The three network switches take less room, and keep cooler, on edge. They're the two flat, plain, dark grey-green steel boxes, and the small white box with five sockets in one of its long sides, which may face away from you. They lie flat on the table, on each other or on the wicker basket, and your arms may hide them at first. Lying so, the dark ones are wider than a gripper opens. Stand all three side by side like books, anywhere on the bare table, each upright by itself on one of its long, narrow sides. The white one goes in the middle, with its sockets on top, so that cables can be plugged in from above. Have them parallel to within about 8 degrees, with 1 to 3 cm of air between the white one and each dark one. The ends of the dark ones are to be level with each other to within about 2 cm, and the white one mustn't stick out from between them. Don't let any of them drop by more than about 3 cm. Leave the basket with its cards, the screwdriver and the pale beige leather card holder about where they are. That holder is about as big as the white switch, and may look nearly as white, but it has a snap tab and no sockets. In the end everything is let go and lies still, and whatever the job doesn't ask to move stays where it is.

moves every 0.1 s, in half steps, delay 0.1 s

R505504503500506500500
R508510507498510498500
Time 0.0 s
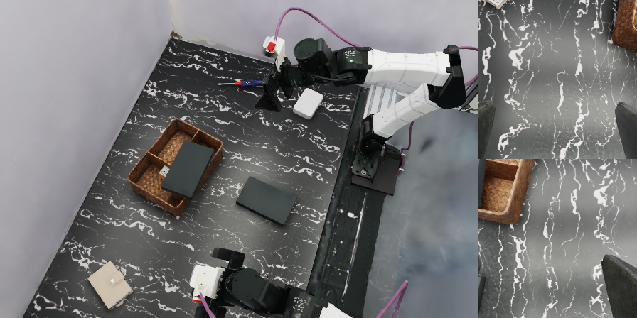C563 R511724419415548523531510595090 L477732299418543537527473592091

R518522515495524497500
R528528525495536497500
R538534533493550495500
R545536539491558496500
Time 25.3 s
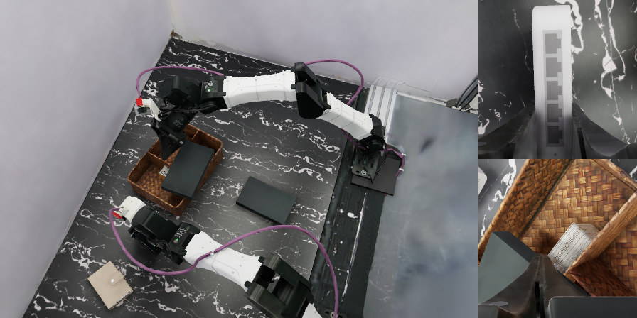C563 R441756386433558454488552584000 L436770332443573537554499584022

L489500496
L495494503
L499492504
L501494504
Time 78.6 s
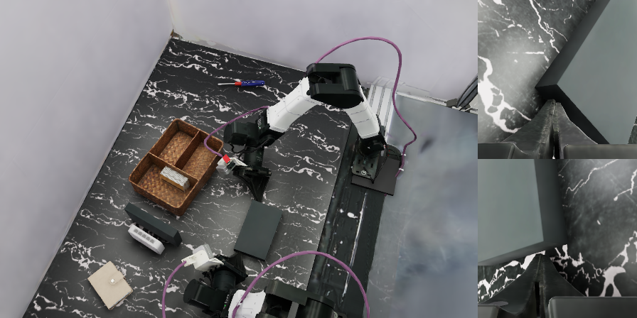C563 R510784363486539409437567538000 L496785326507538592569432523000

R489486480495494507500 L515490513505506495500
R491480477494492511500 L521486512507510494500
R490474474491490516500 L528480514509512494500
R492464471490486521500 L532472515512516497500
R493456469490484527500 L536466517515520501500
R497444466492478539500 L541454518517524513500
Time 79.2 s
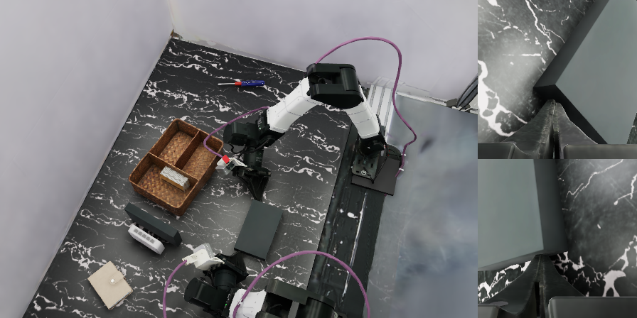C563 R510784363486538409437567538000 L496785327507538592569431523000

R501432465492474549500 L545444517517528523500
R504420462493470561500 L547434516520532536500
R506412462495468569500 L547428518522536544500
R512408461494466573500 L547428518523538548500
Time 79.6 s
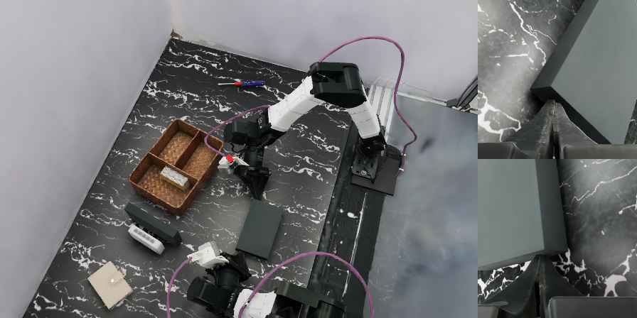C563 R510782363485538409427558536000 L497781326507538592578440518000

R521412456495466573500 L549432518523540548500
R527416453494464573500 L552436515521540551500
R528416451494462573500 L554438513522538553500
R528418451494462573500 L554440513522538553500
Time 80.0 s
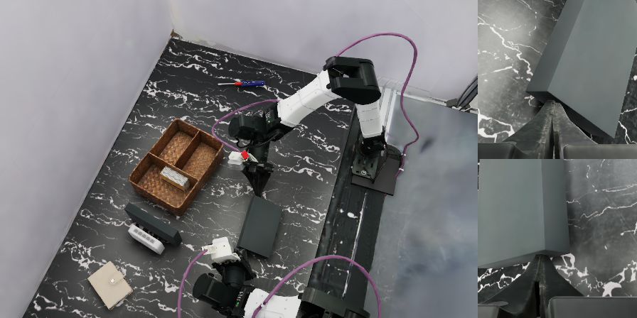C563 R511774363483539409410532530000 L500774326508537592593463507000

R528418451494462575500 L550440514522538555500
R534422451494462573500 L548444514523538556500
R536426449494460573500 L548448512521538557500
R538430449494460573500 L547454510521536559500
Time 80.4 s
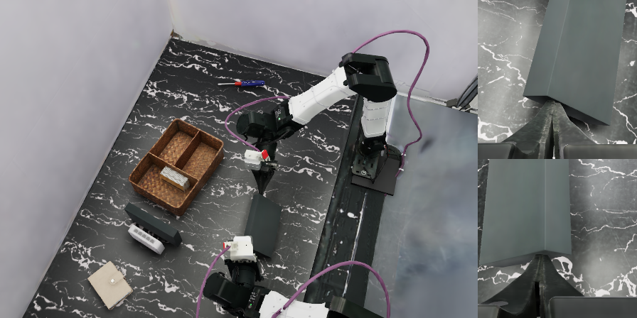C563 R514770362482539410403506522000 L505770325509537593599487495000

R538434449494460575500 L545456509522536561500
R542438450494460575500 L543460507522534561500
R542440450494460575500 L541464507520534561500
R540444450494460573500 L540468506520534561500
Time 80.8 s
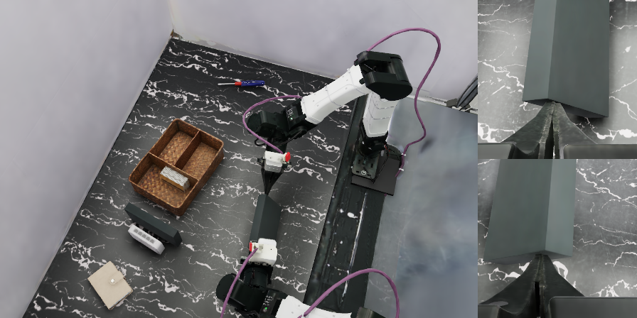C563 R518767361481539410402484513000 L509768323510536593599509486000

R541448452495462573500 L540472506518534562500
R541452452495462573500 L540476504518534562500
R539456455495464571500 L538480504517532560500
R529458457492466559500 L532482507515528548500
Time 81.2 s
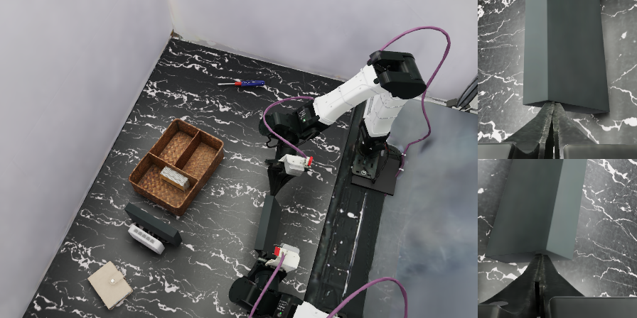C563 R523766359481539410409458501000 L514766322510536593589538476000

R526460460493470553500 L528484508513524540500
R524460460492470549500 L526486509512524536500
R528462459493470551500 L530486508514524534500
R524462462491472545500 L528486508512522528500
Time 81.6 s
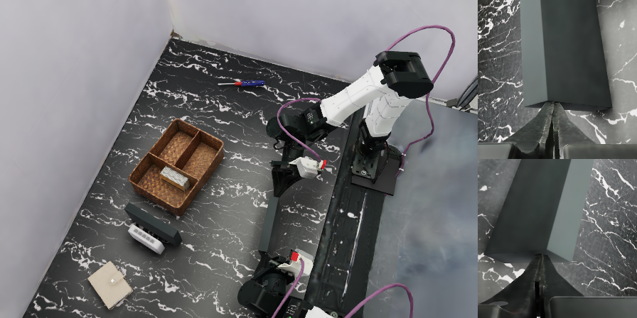C563 R526766358481538409416446495000 L516766321509536593581551472000

R522462462491474543500 L528488508512522526500
R522464462493474543500 L528488508512522526500
R520462463492476537500 L527488510511520520500
R517462466491478533500 L525486511509518514500
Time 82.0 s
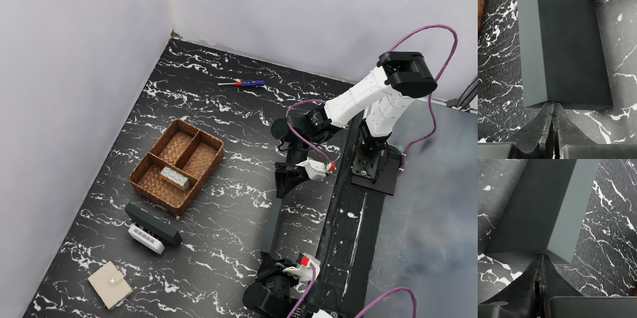C563 R528767357482538409422438490000 L517767320508536593574561470000

R513462466490480527500 L523486511508516508500
R511460467489482525500 L521486512508516507500
R511460467489482523500 L521486512509516504500
R511460467489482523500 L521484514509516504500
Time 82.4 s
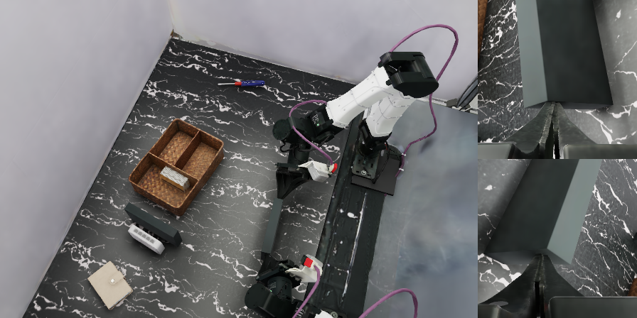C563 R528767357482538409425435488000 L517767320508536593571563469000

R511460467488482521500 L521484514509516502500
R511460467488482521500 L521484514509514502500
R511460467488482521500 L521484514509514502500
R511460467488482521500 L521484514509514502500
R511460467488482521500 L521484514509516502500
R511460467488482521500 L521484514509516502500
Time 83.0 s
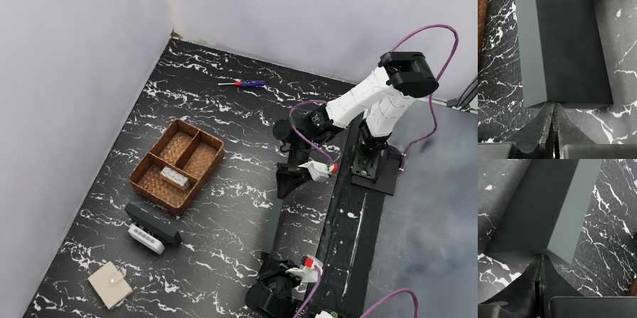C563 R528767357482538409425435488000 L517767320508536593571564469000

R510462469488484521500 L521484512509516502500
R510464471490484521500 L521486512508516500500
R509470474490486519500 L519486512508518500500
R505474476491486516500 L519486510510518498500
R504480481493488514500 L516488509510518498500
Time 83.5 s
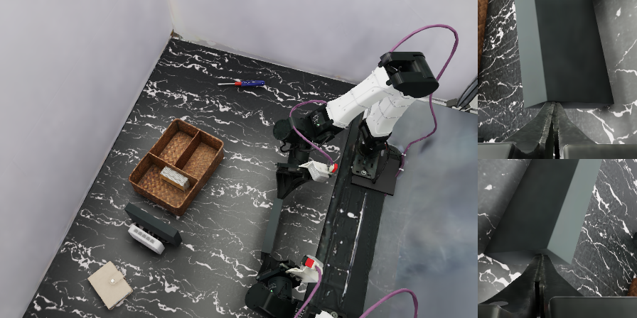C563 R528767357482538409425435488000 L517767320508536593569565469000

R505486485494490511500 L514484507509518496500
R503490487496492509500 L511486506507514496500
R504496491497494505500 L509488504503510495500
R506498499499496504500 L505492497503506495500
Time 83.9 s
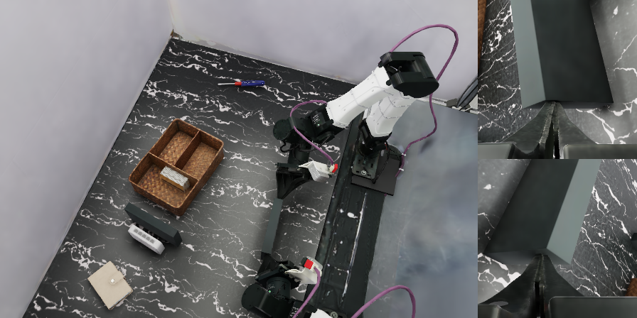C563 R528767357482538409426434487000 L517768320511537592568565466000

R507502505500498502500 L502492491501504496500
R510494518 L499488486498502492519
R516488533 L496484480494498489519
R519474549497504497514 L498474482486494481540
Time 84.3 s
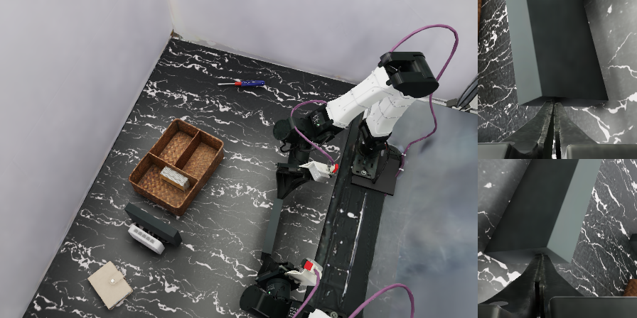C563 R528767359481539410426434486000 L517768318511538592569564465017

R519454559493508495511 L503472485479490472532
R516442564488518492526 L507470492471484463540
R515440568485524489515 L507474494462478457534
R513448571482532483528 L515488513457474452524
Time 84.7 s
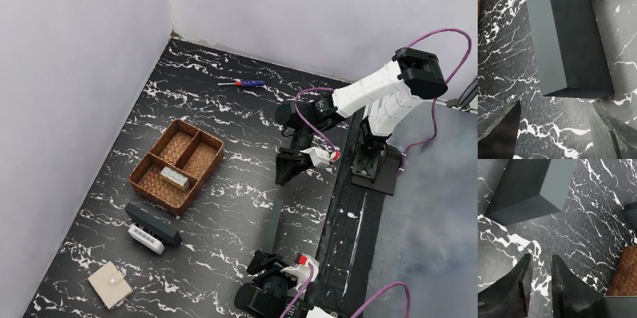C563 R528761370471538412425434496026 L516762318512544589576554463066

R514454573479538478517 L514498528454470451510
R513458569476540475528 L517518550454468451500
R512462565476540473517 L509526561455466453500
R514474546478530476512 L498520556464466465500
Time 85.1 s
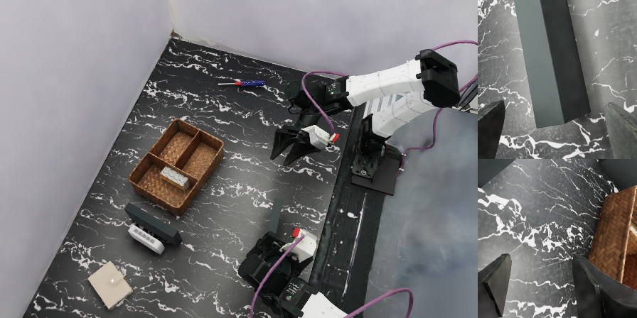C563 R527755382455535418424437514052 L521762325518556581586531460075

R512474545478530476517 L487512564469466472500
R510472545479530478516 L484506569473466479500
R507468543480528482512 L486502569478472482500
R505464542481528486518 L486504556483476487500
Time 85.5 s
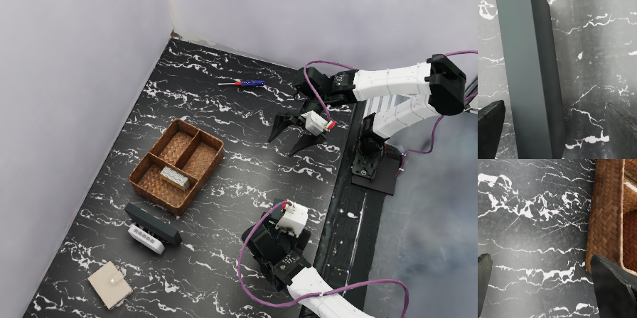C563 R527752391444535425423446532074 L523766334521566572593509465075

R503468534482524485517 L482504541488478490500
R504472530483522487512 L483502534490482494500
R504472526485518489500 L485500532493486497500
R504478520488514492500 L486496528496488501500
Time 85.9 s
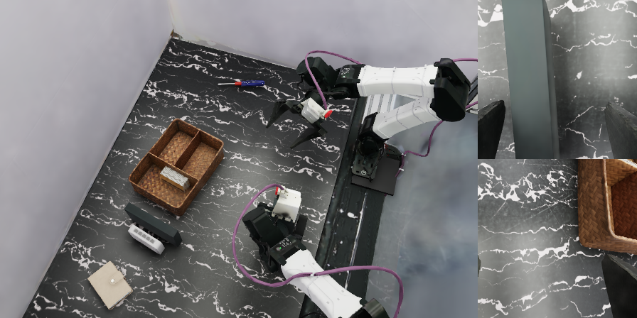C563 R527749398436534431425452545090 L524768339521570568596499471075

R503480516490512492500 L484494522498490502500
R503482514492510493500 L483494518501492504500
R501480514492510493500 L481496516501494504500
R501480516493510495500 L483496516501496504500
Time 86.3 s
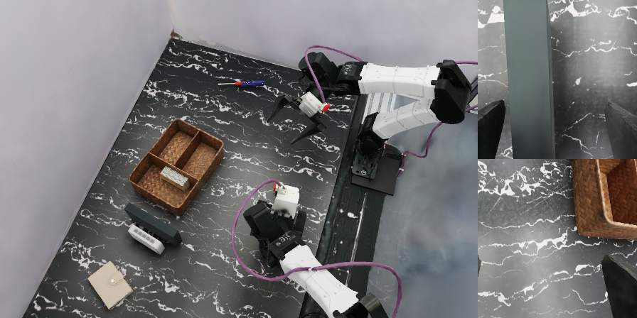C563 R527747400433534434426455551090 L524769341520572567596497474075

R501484516493510495500 L485498516501496506500
R503486512495508495500 L485494516503496505500
R502488508495506497500 L485492516503496505500
R501486504496504499500 L484494512503496505500
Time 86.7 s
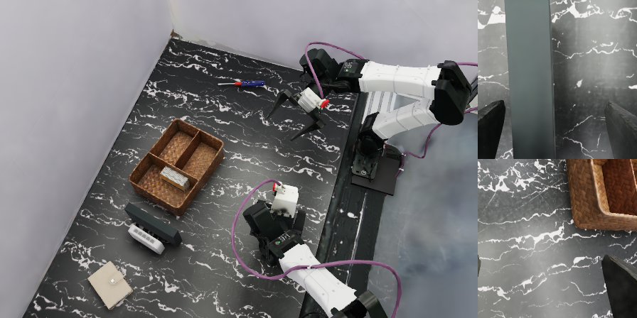C563 R527746403431534436428458555090 L524770342520572567597497474075

R500490502 L486494509501496506500
R502490502 L486494509
R500490502 L486496509
R500490502 L488496509
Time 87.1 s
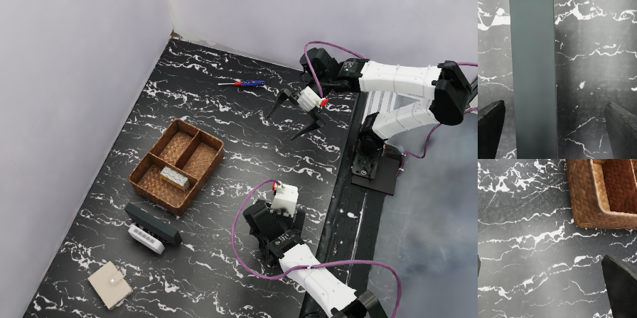C563 R527746403431534436428459556090 L523770342519572567597498475075

R500490502 L490494508
R500492500 L493492508
R500494500 L497494505
hold
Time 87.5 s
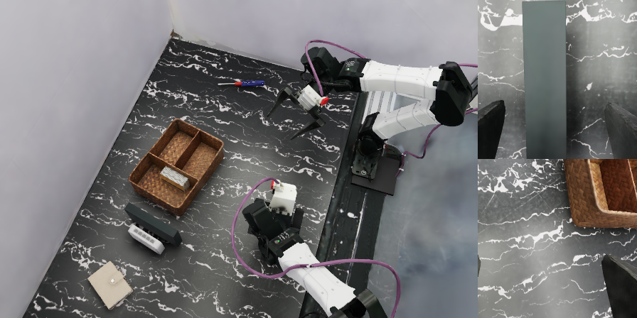C563 R527745403430533437429459557090 L522770343517572568597499476075

hold
hold
L502500500500500498460
L502500500500500498460
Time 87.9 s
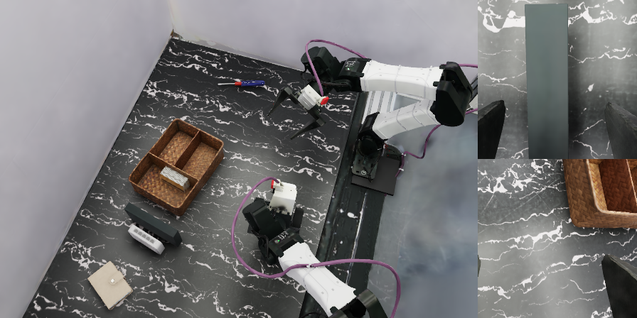C563 R527745403430533437429459557090 L522769343517572568597500476066

L502488500500500498460
L502476500500502498462
L495446497500500498466
L492420493500498498475
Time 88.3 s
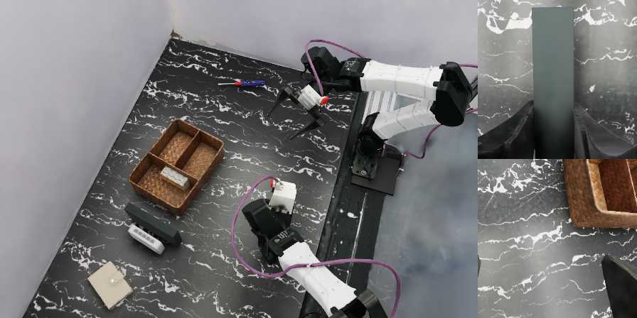C563 R527745403430533437429459557090 L522769343517572567597499476025

L467388497504488501475
L442368498509480504475
L408366490509466504490
L383372481509458504490
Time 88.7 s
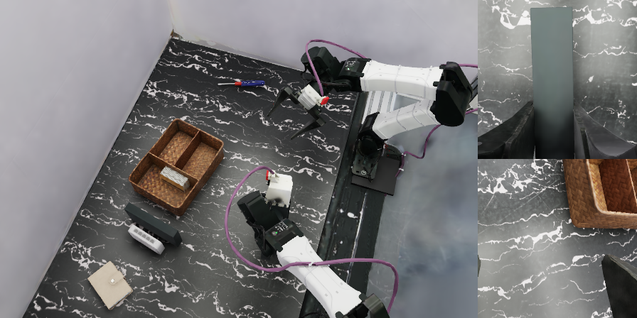C563 R527745403430533436429459557090 L516755343513573567599498484025

L386396476507458503490
L399422479504462499490
L414442480502466498490
L440456487502474498490
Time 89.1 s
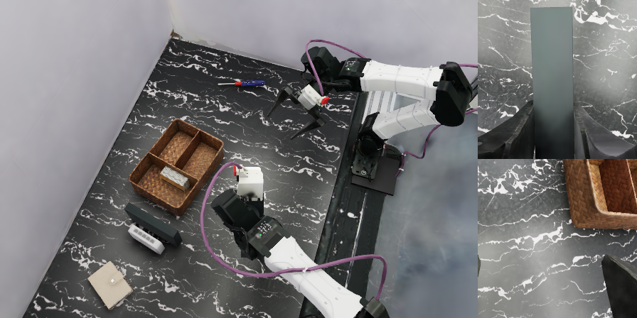C563 R527744403430533436429459557090 L500743340498573569600500503025

L434452488504472501490
L424446488507470503490
L407440488509466504490
L420446491510472506490
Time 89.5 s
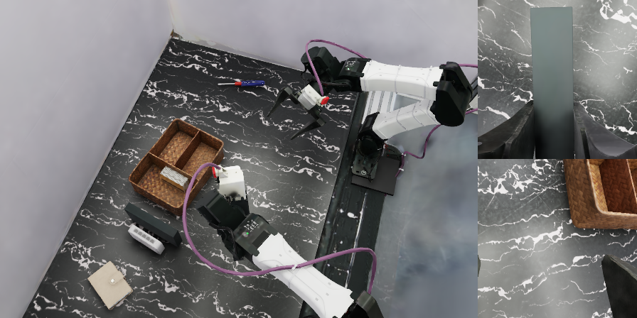C563 R527745403430533436429459557090 L489740338490575566598497518025

L420450489508470508490
L420452489508470507490
L405450488508466507490
L418452489510472508490
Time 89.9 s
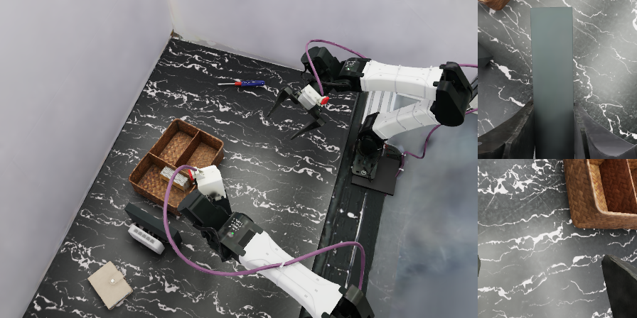C563 R527745403430533436429459557090 L478738336481575563595496532025

L415456486508470510490
L415460486508468510490
L399458489508464510490
L386462484509460512490
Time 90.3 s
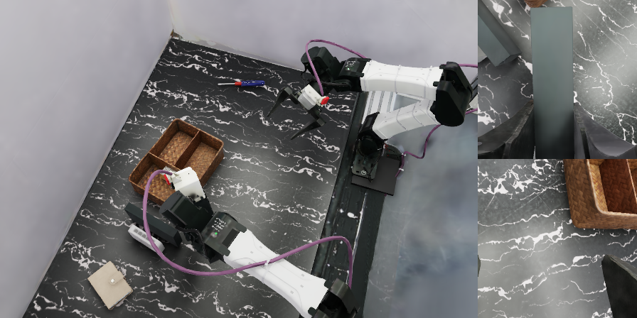C563 R527745403430533436429459557090 L469737335474576560590496543025

L381466481509458512490
L385468480509458512490
L411462487509468514490
L412464489510468516490
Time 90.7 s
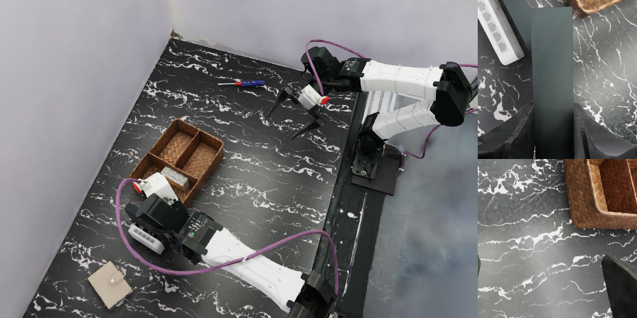C563 R527745403430533436429459557090 L453740332464577552579496561025

L407466488510468518490
L391468487511462520490
L403466487511468520490
L400472483511468520490
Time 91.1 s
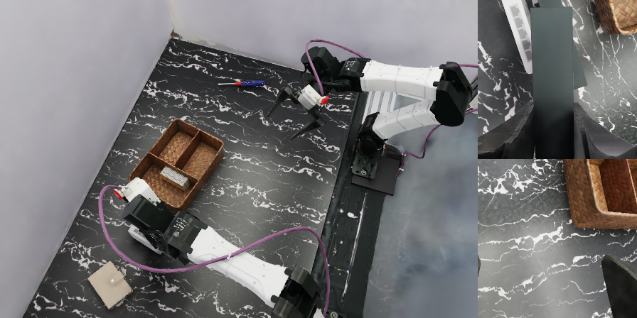C563 R527745403430533436429459557090 L445743331459578546572497570025

L398474483511466520490
L386486486509464521490
L386508484509464521490
L398514482509466521490
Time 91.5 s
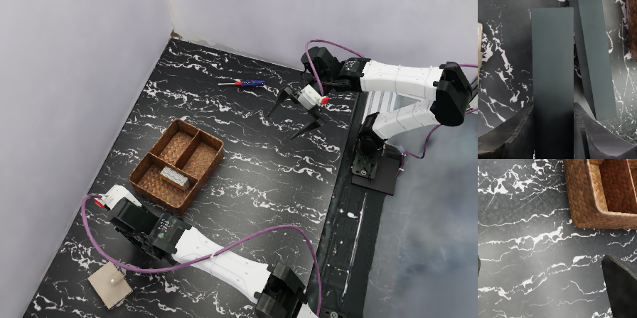C563 R527745403430533436429459557090 L435748329452578540561497579025

L419494485509474523490
L440500487509482521490
L458514487505488515490
L468526486503490514490
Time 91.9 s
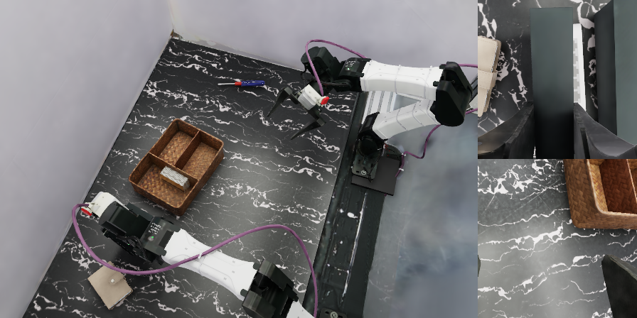C563 R527745403430533436429459557090 L426752329445575537554498584025

L478532482500492508490
L487538478498494502490
L482510485502494508490
L471482490506494517490
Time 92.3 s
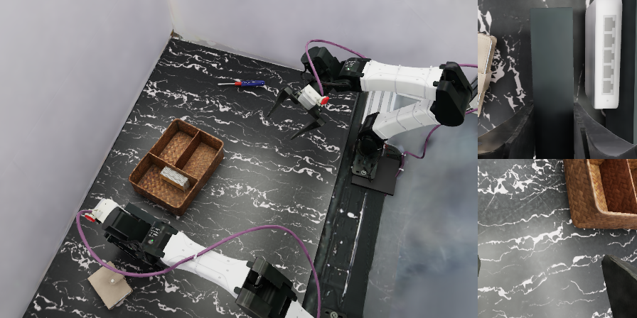C563 R527745403430533436429459557090 L427762328447578534552498585025

L466470493509494521490
L464466494509496523490
L464460496509496523490
L464460496509496523490
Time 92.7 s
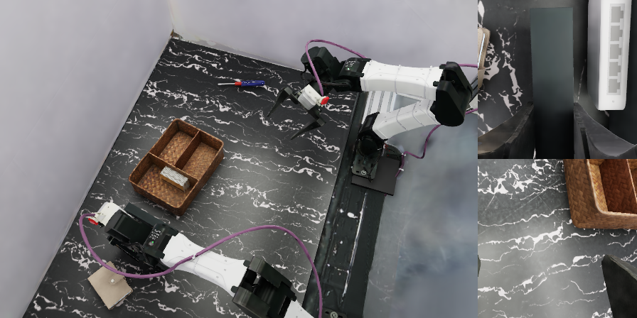C563 R527745403430533436429459557090 L428766328448579533552498585025

L464460494509496521490
L464458494509496521490
L466454493509496521490
L466454493509496521490
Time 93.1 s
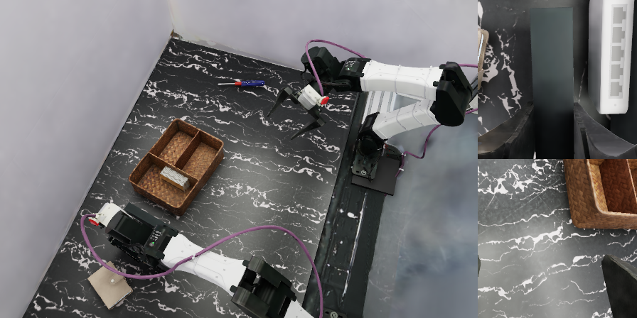C563 R527745403430533436429459557090 L427767328447578534552498586025

L468456493508496519490
L468454493508496519490
L468452493508496519490
L470454494508496519490
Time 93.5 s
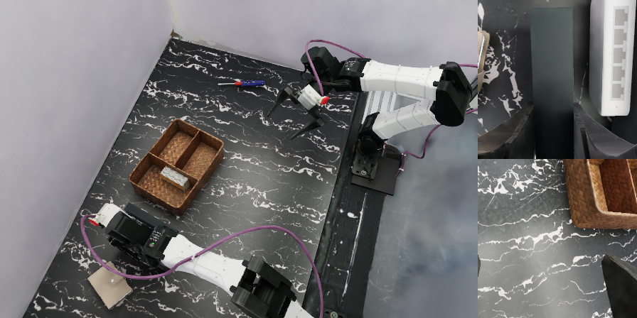C563 R527745403430533436429459557090 L426767327446577534551498586025

L477456497506498517490
L486460503505498513490
L493462506505500511490
L497464505504500509490
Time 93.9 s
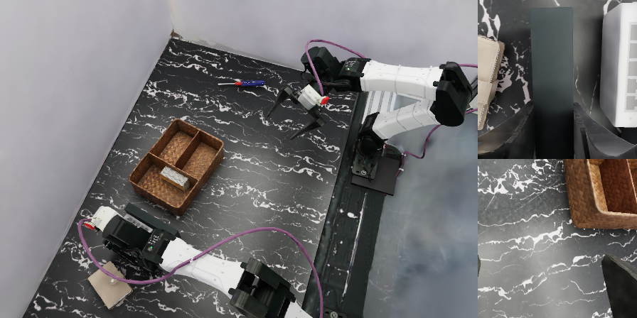C563 R527745403430533436429459557090 L423766326443575534550499587025

L499468504502500508490
L499480504
L501494504
L500508502
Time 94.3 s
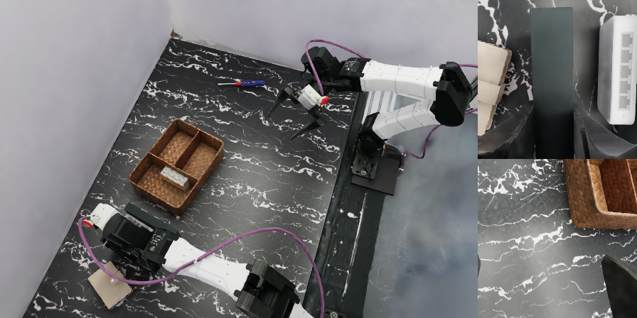C563 R527745403430533436429459557090 L423761326439571535550499587025

L502510502
L502510502
L502510502
L501512506
L500514508499502496490
L495518515
L493524522499504494490
L488530531499504494490
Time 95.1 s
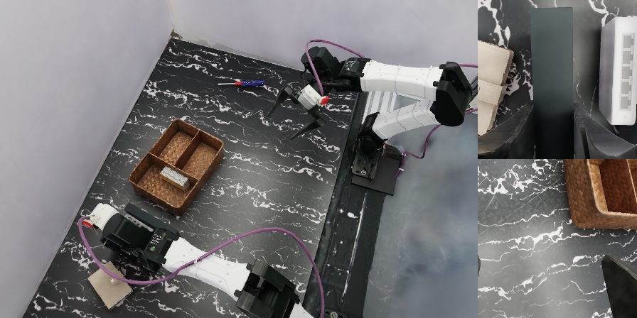C563 R527745403430533436429459557090 L422760326439571535549500587025

L488542537496504493490
L494556536495504489490
L497564533493504487490
L499564525495502487490
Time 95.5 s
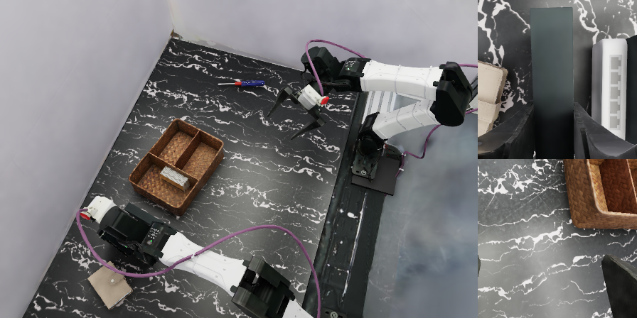C563 R527745403430533436429459557090 L420761332439570537551500586025

L498558517495500489490
L500554510496500491490
L499550506498500492490
L499548506498500492490
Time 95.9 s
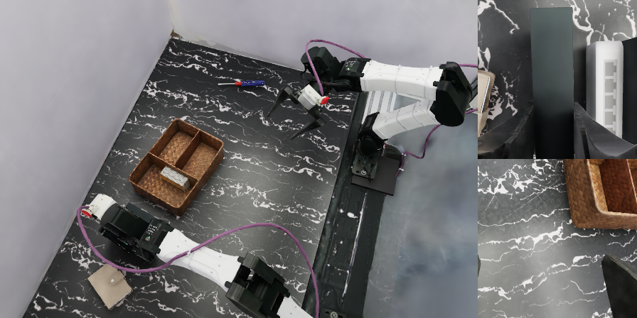C563 R527745403430533436429459557090 L420765333440572536552500585025

L499550506499500494490
L499552506499500494490
L499552506499498494490
L501554506496500493490
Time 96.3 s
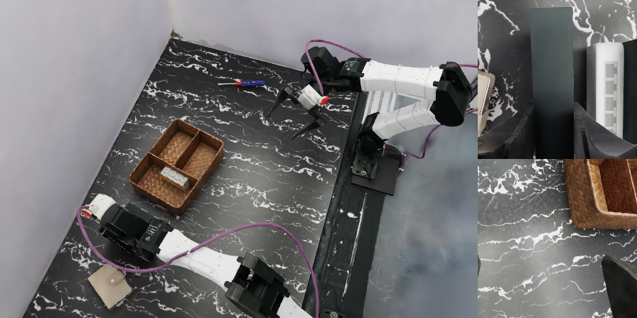C563 R527745403430533436429459557090 L419765333440571537552500585025

L503554503496500491490
L503554503496500491516
L503552505496500491516
L503550505498500492515
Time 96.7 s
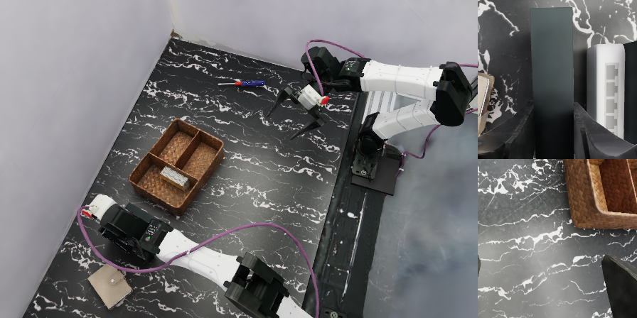C563 R527745403430533436429459557090 L419765334439570537552500585032

L510554500495500489500
L518562496492500483500
L521562491492500483500
L521548491493500485500
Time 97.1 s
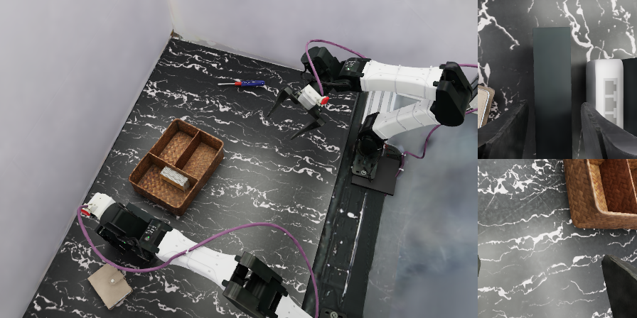C563 R527745403430533436429459557090 L417769335439570537552500585040

L521520491495500489500
L516500490496500493500
L517488492496500493514
L514474491497500495514
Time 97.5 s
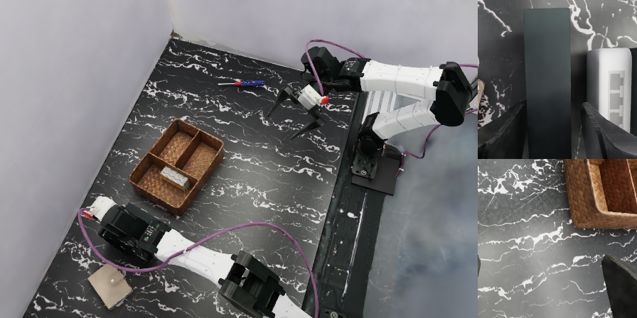C563 R527745403430533436429459557090 L419772334442573536552499586041

L509450494497500497524
L503426497500500500515
L500412500502500502511
L500416502502500502500
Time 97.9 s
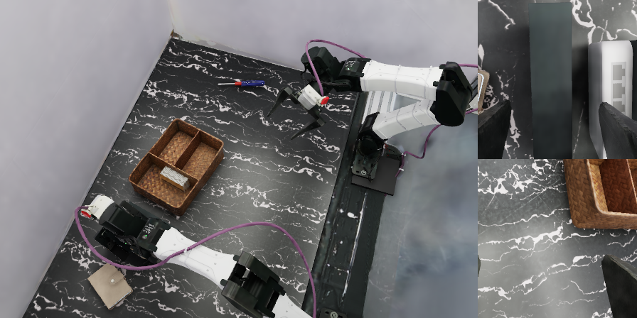C563 R527745403430533436429459557090 L419765334442574535551500586067

L506438499
L508458498
L510486498
L509500496
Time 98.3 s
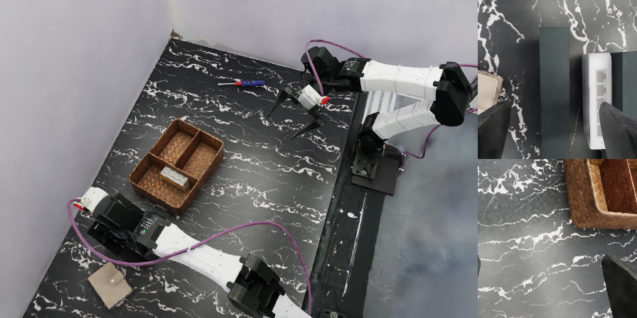C563 R527745403430533436429459557090 L418756334440572536551500586067

L508504498
L506500499
L504494499
L502494500
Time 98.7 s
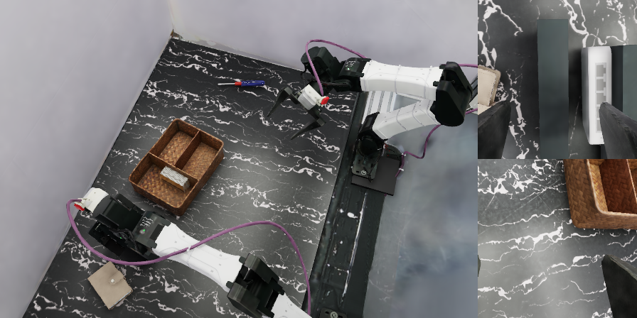C563 R527745403430533436429459557090 L419757334442574535551499586067

L502494500
L500492500
L500492500
L498492500
